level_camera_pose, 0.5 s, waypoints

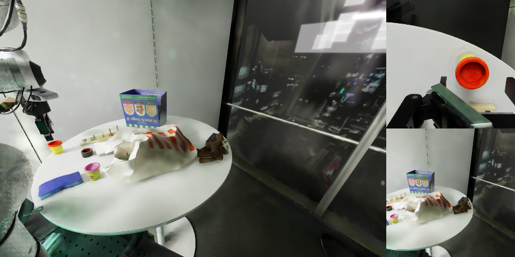R -643 333 560, -1 100 1, -64 -1 77, 75. Camera 426, 2 43 90, 100 -4 0
R339583390499600501436499577075

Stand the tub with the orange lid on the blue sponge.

R339595390500600500437500577075
